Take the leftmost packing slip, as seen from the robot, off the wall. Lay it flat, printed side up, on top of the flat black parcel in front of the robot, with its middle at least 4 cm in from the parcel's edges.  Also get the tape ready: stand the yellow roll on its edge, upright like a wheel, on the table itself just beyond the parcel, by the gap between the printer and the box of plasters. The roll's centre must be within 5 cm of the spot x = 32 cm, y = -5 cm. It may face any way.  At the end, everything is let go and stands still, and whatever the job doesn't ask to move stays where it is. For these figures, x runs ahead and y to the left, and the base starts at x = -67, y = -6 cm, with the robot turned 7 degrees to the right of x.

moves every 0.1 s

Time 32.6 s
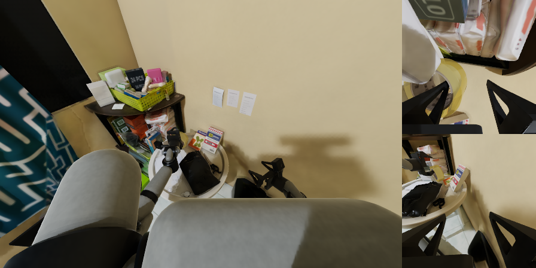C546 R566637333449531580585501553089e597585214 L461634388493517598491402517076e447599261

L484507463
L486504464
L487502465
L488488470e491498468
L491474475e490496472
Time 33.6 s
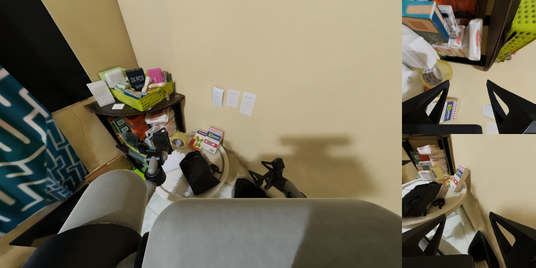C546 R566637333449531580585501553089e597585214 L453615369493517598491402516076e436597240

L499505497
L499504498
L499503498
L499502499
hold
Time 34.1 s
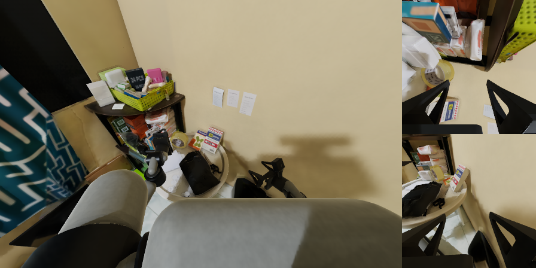C546 R566637333449531580585501553089e597585214 L453616368493518598491402517076e436597240

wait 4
L510493504503502507500
L519487507507503514500
L524481511510505517500
L521476514512504516500e494494520
L522477513512504516500e495494521
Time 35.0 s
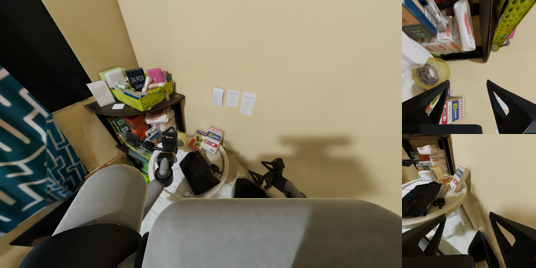C546 R566637333449531580585501553089e597585214 L462614370495509599511401510076e436596244

L523477512511505517500
L522477512511504517500
L524477512511504516500
L524478513511504516500
L524477513512505516500
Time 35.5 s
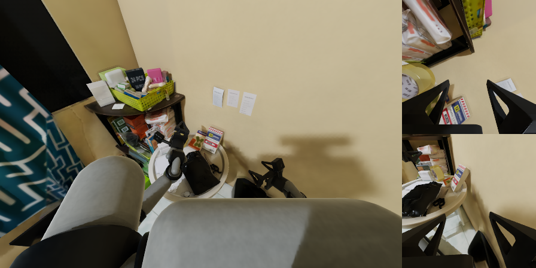C546 R566637333449531580585501553089e597585214 L474606375503492600543410491076e436595253

L525476512512505516500
L525476512511505516500
L526477512511504515500
L525478512511504515500
L527479511510505515500
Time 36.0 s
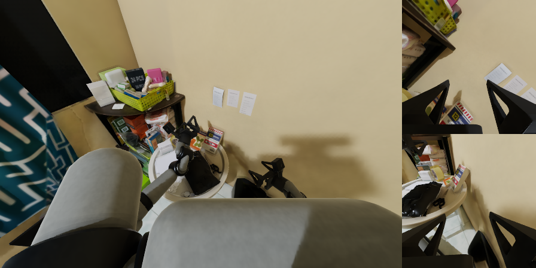C546 R566637333449531580585501553089e597585214 L486599380515477596565429473076e439594261

L526478511510505516500
L527477511510505516500
L527479511510504516500
L527480511510504516500
L527480511510505516500
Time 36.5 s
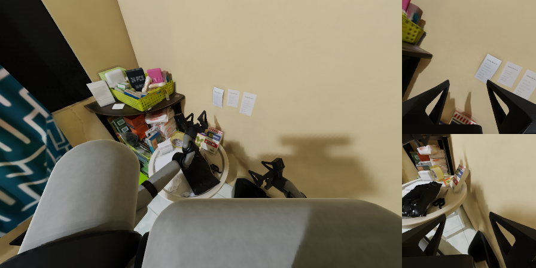C546 R566637333449531580585501553089e597585214 L498591384530469590579455458076e441592270

L527480511510505516500
L527479511510505516500e509497515
L526480509509505515500e510498513
L522481508508504512500
L517486507507503510500
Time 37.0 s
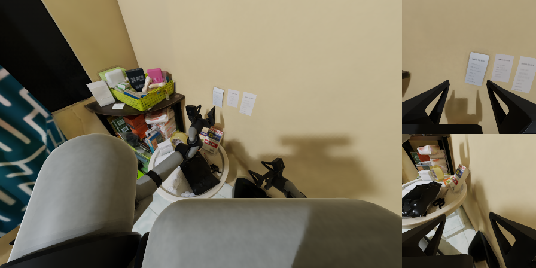C546 R566637333449531580585501553089e597585214 L508585388543466584584482449076e444590276

L512489505505503506500
L511490504504503505500
L511491503503502505500
L512490503503502505500e507502503
L512490503503502505500e508503502
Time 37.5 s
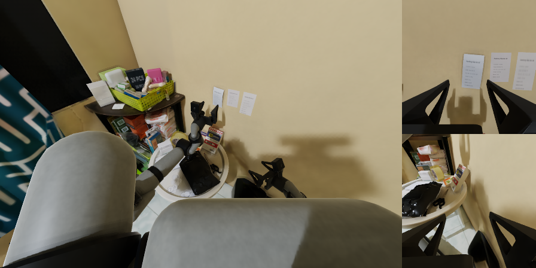C546 R566637333449531580585501553089e597585214 L512583390548467581584493447076e445589279

L510490503504502504500
L511490501504503504500
L510490502503502504500
L507492502502502503500
L504494502
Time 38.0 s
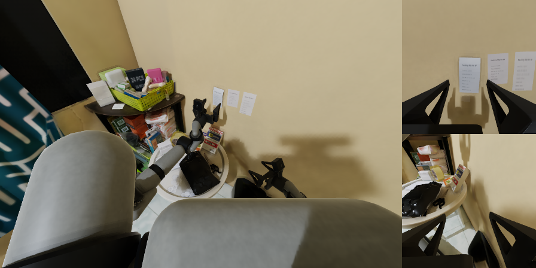C546 R566637333449531580585501553089e597585214 L514581390551466579584499445076e446589280

L503496501
L504496501
L504495500
L504495500
L503496500
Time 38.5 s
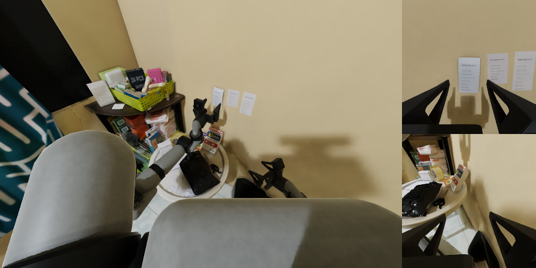C546 R566637333449531580585501553089e597585214 L515581391552466578583499445076e447589281

L502497500
L501498500
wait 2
L505499507
L508499513
L509499514501499500500
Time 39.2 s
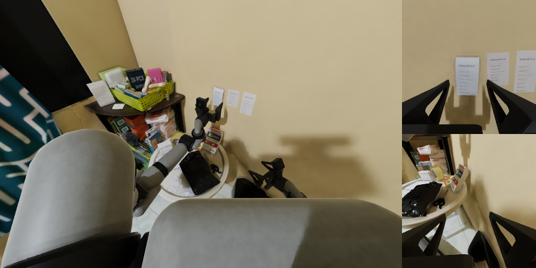C546 R566637333449531580585501553089e597585214 L518581393553466578583500444076e450589283

L506498512
L505499509
L502497506
L501497506
L502498507
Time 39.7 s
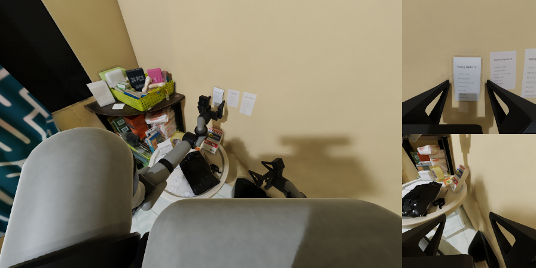C546 R566637333449531580585501553089e597585214 L520581397552466578583500444076e454589286

L503499507
L502498505
L501498505
L499498503501500499495
L499498501501500499495
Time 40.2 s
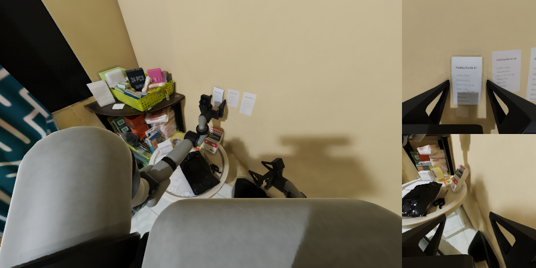C546 R566637333449531580585501553089e597585214 L522581399552466578583500444076e456588287

L498499500500499500494
L498500501500499500494
L497500501500499500494
L498500500500500500494
L498500500500500500494
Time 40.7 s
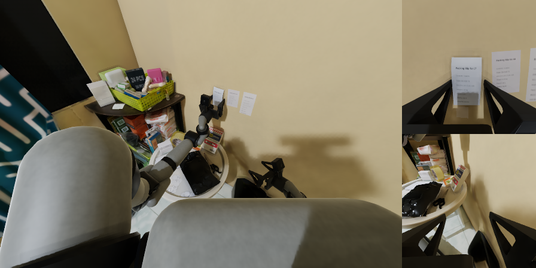C546 R566637333449531580585501553089e597585214 L522580399553465578583500444063e456588287

L498500501500499500494
L499499500500499500494
L500500500500500500494
L500500500500500500494
L500499500500500500494
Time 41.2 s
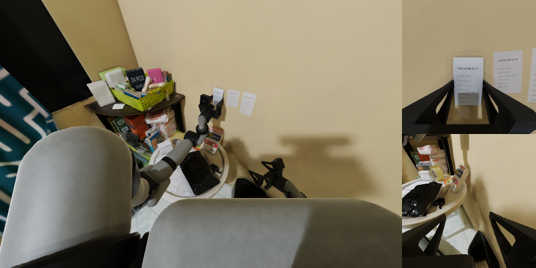C546 R566637333449531580585501553089e597585214 L521580399552465578583500445056e456588287

L500500500500500500495
L500499500500500500495
L500499500500500500507
hold
hold
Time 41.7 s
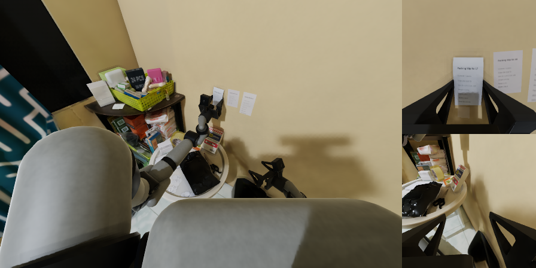C546 R566637333449531580585501553089e597585214 L521580399552465578583500445056e456588287

hold
L494499491
L489500483499500501500
L483501475494500504500
L480505473488500508500
L479509471485501511500
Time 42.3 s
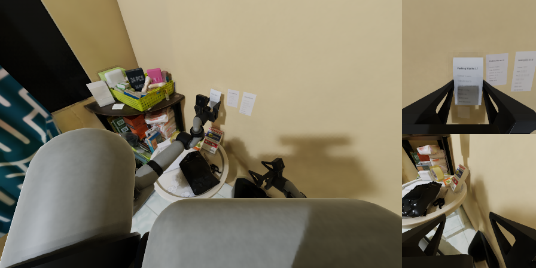C546 R566637333449531580585501553089e597585214 L516580390555476580583500444056e443586281

L479513471485501512500
L484521473484501512500e468488478
L487525475484500512500e477492480
L490530475484500510500
L490531475484500511500
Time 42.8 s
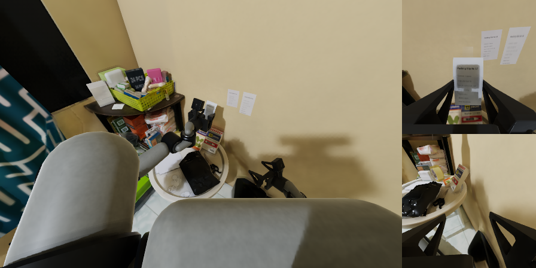C546 R566637333449531580585501553089e597585214 L509590378557509581582501442056e428580273

L490530476484500512500
L491527476485501511500e488491491
L491525477485501511500e491493492
L491527477485501511500
L490529476485501511500
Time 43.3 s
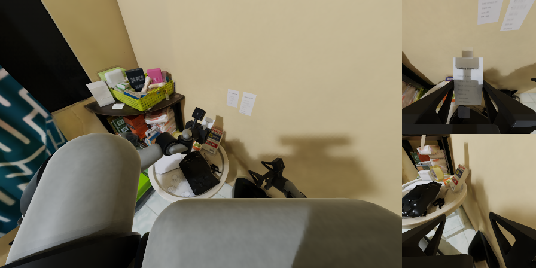C546 R566637333449531580585501553089e597585214 L505605366554542574581501441056e422575270

L491527475485501511500
L491523477485500511500
L492524477485501511500e501499502
L492525477485501511500e503502501
L493524477486500511500
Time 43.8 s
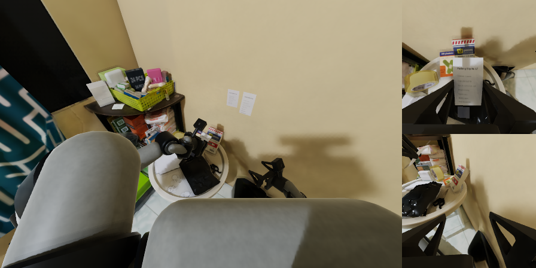C546 R566637333449531580585501553089e597585214 L500619354543570558579502439056e422574270

L495523477486501510500
L496524476485501509500e521532491
L495524478485500509500e525534491
L499524479487500507500
L501518483490501504500
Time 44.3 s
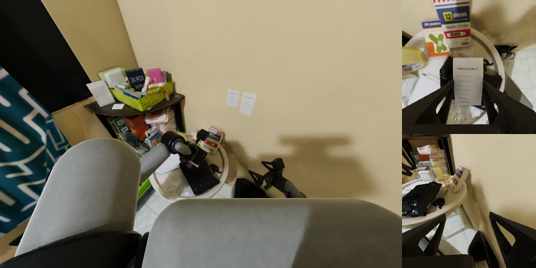C546 R566637333449531580585501553089e597585214 L497630344531587539578500438056e430585269

L496516490493500505500
L496514492494500504500e511511497
L497513494495500503500
L499511494496500502500
L499509495497500502500
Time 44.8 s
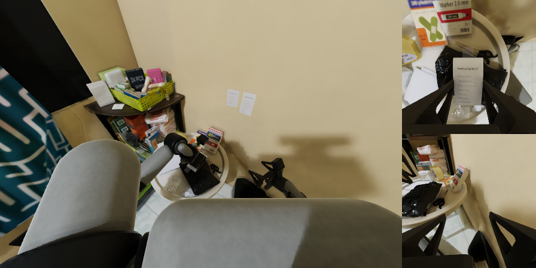C546 R566637333449531580585501553089e597585214 L495636341525591532578500438056e434588268

L500507495497500502500e509508497
L499507495497500502500e510509496
L502507494496500500500
L500507496497501501500
L499504498
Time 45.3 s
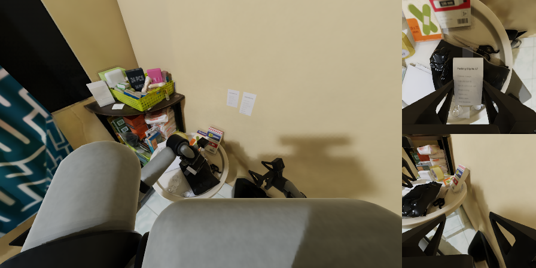C546 R566637333449531580585501553089e597585214 L494640339522593528578500438056e436590267

L500502498e505504497
Le505505497
L503499498
L503498498
L503498498
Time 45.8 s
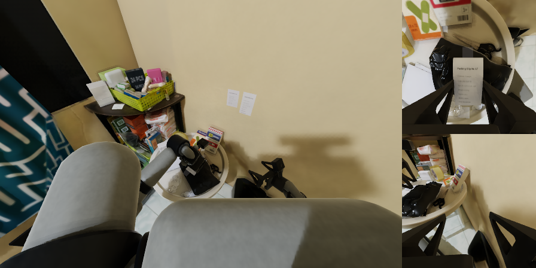C546 R566637333449531580585501553089e597585214 L494641339521594527578501437056e437591267

L501498499
hold
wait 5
L500505501499499499500
L500510501
L500512501
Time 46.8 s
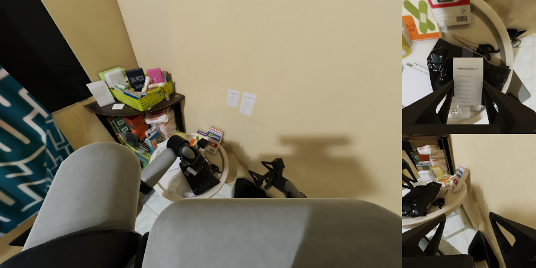C546 R566637333449531580585501553089e597585214 L495642339523594527578499438056e437591267

L498511500
L500509498
L498509499
L497508499
L497508499e503503496
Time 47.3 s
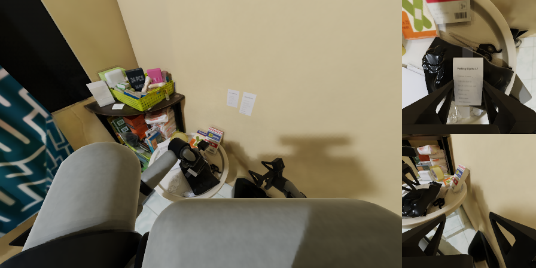C546 R566637333449531580585501553089e597585214 L495645339523593527578498438056e437591267

L497508500e504503496
L500506497
hold
hold
hold
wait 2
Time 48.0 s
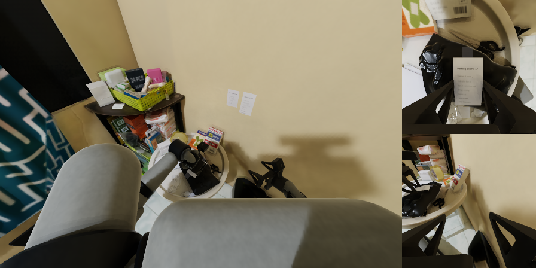C546 R566637333449531580585501553089e597585214 L494647339523594526578499438056e438592265

L500500500500500501517
L500500500500500500517
L500500501500500500512
hold
hold
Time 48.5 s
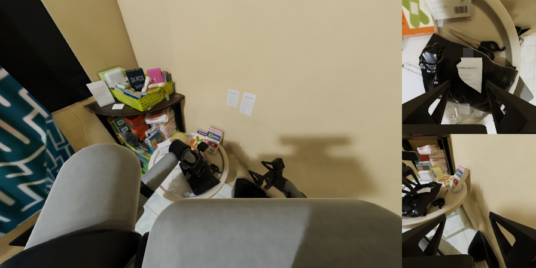C546 R566637333449531580585501553089e597585214 L494648339522594526578499438071e438592265

hold
hold
L500481500501500500500
L500463500502500499500
L501455506508500495500
L502462508512500492500
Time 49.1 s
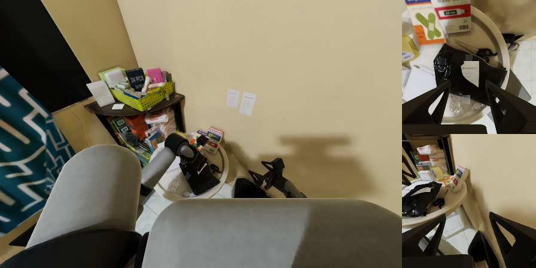C546 R566637333449531580585501553089e597585214 L495635341526591533578500438071e437593264

L499471504512500491500
L498473502511501491500
L499484500506501494500
L500495497
L501500497
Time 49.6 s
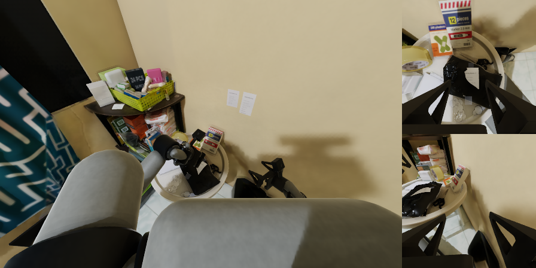C546 R566637333449531580585501553089e597585214 L494626342535583544578501438071e432591259

hold
hold
hold
hold
hold
hold
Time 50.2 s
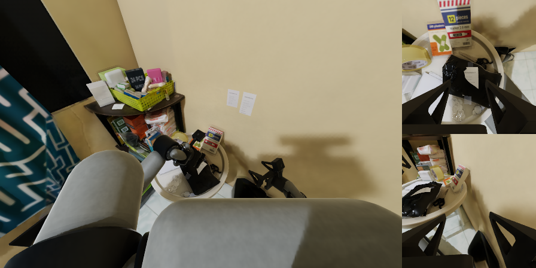C546 R566637333449531580585501553089e597585214 L494626342535583543578500438071e432591258

hold
hold
hold
hold
hold
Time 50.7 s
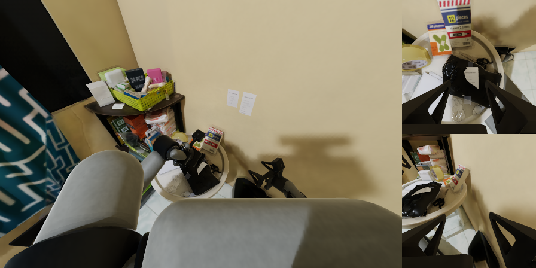C546 R566637333449531580585501553089e597585214 L494626342535583543578500438071e432591258

hold
hold
hold
hold
hold
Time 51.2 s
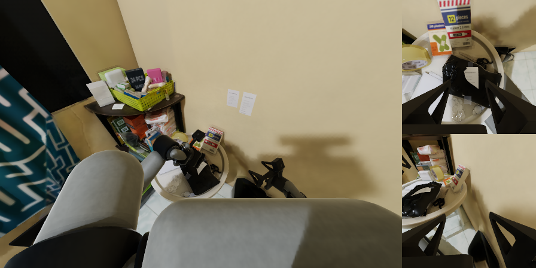C546 R566637333449531580585501553089e597585214 L494626342535583543578500438071e432591258

done
